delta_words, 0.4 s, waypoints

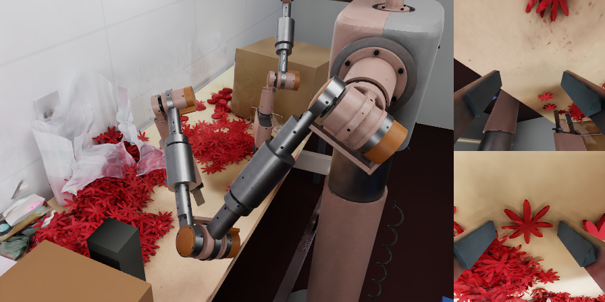R 109 758 1174, -11 99 -1, 0 -1 -100, 78. L -91 677 868, 23 97 12, -49 1 87, 78. Camera 775, 0 53 85, 100 0 0

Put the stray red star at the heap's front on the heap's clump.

R down 3 tipaway 0 close 1 L right 0 open 1
